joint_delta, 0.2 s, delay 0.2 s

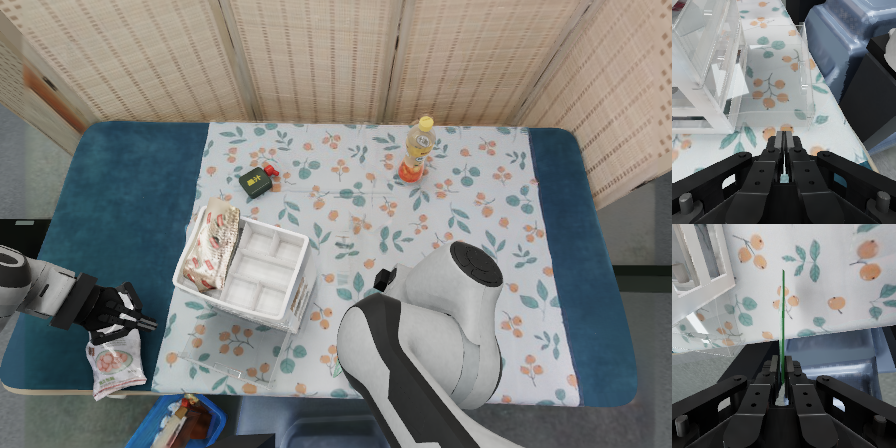R joints 8 -27 15 -167 44 127 -34, 249 -61 173, -23 40 -89, -40 -87 -29, 5. L joints 23 12 11 -137 -28 108 118, 332 355 117, -24 -66 -71, -94 35 0, 2. Camera 203 -28 869, 40 -1 -92, -5 -100 -1

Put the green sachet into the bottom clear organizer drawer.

R527526595572448473654495 L500500500500500500500498
